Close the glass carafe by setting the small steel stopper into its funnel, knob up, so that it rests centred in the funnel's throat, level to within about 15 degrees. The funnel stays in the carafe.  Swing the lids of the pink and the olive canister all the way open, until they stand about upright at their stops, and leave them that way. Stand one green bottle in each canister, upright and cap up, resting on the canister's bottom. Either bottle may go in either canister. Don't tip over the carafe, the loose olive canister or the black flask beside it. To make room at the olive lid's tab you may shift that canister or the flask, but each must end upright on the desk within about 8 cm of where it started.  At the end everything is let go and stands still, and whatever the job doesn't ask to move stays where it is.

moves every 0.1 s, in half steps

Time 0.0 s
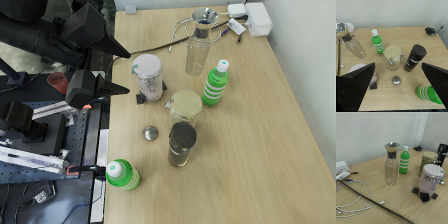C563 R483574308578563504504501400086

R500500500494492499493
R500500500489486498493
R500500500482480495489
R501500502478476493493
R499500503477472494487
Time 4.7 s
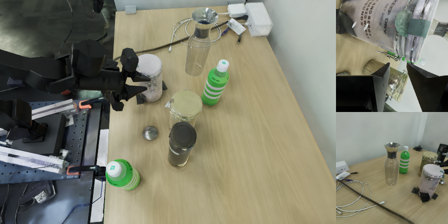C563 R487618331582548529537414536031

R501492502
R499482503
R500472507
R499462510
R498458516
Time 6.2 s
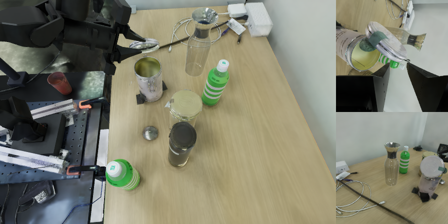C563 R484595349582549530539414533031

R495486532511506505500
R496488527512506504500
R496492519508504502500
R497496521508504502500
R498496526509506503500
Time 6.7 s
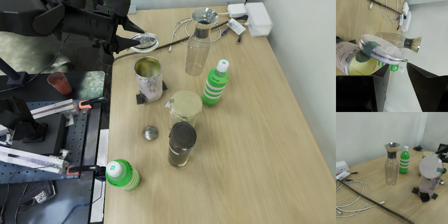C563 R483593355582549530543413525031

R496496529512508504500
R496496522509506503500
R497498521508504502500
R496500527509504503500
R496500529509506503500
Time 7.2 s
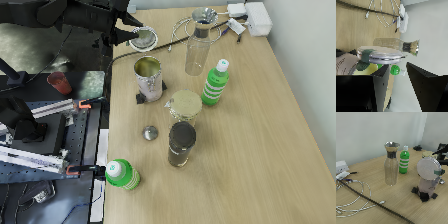C563 R482593361582549530546413516031

R497498521507506503500
R488480493
R477460469
R481456467508504504515
R491462475514510510515
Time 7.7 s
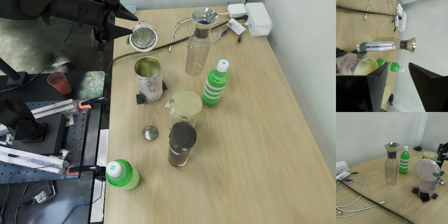C563 R479587359582550529549413509043

R503474486523516516511
R510482493528520520500
R512488497528522520505
R511490498528522520500
R511492498528522520500
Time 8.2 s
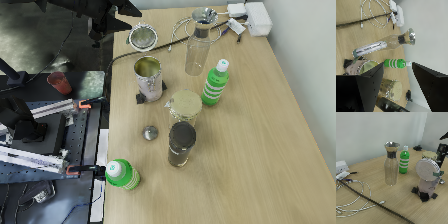C563 R481582357578556526562424481051

R511492498528524520500
R509492499526524521500
R508490497526526521500
R509490496527526518505
R509492496525526519505
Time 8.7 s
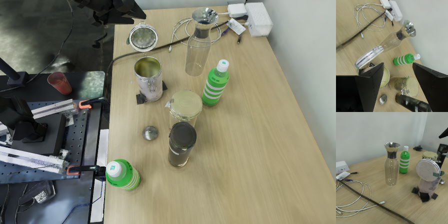C563 R483580357573564523566443451054

R506494498515514512500
R500498500505504504500
hold
hold
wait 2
R516502502506506501500
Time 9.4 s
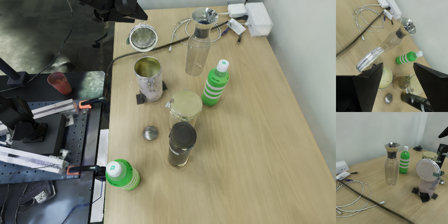C563 R484580357572566523566448445056

R555510500518518502500
R607526491534532504500
R648544476548542507500
R672554455557548506500
R672562434557548503500
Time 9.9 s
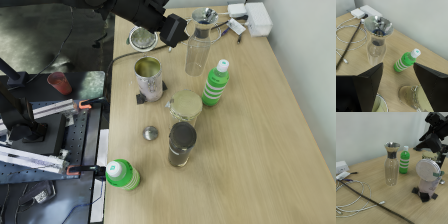C563 R516589351576561521544475414056

R656566420553544501500
R620558425543536500500
R574538449526522499500
R529514478512508499500
R506504498
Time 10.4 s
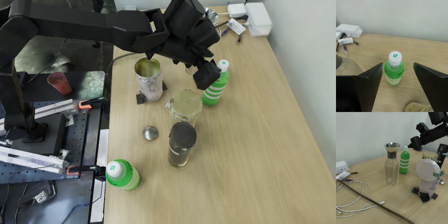C563 R537600338580557519523499403056

hold
hold
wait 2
R507504503
R513510501
R515512504
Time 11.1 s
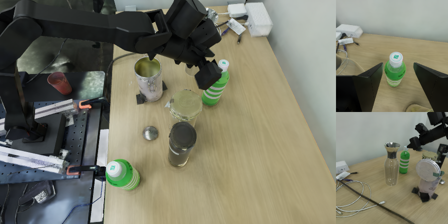C563 R538600339580556519523499403056

R512510504
R512506504500500500495
R511506505500500500495
R511506505
R509508503
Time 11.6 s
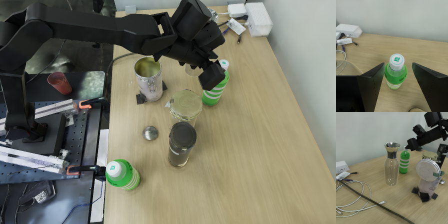C563 R541603340580557519523499403051

R509506503
R507506503
R505504504
R505504504
R507504503
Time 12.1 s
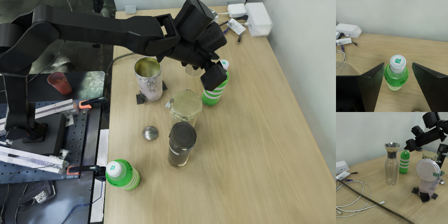C563 R543604340580557519523499403051

R507504503
R508506502
R507506503
R508506502
R508506502
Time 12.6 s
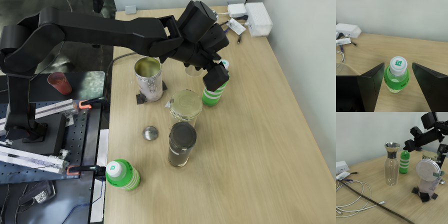C563 R544605341580557519523499403051

R508506502
R503504501
hold
R500500500500500500460
R500500500500500500460
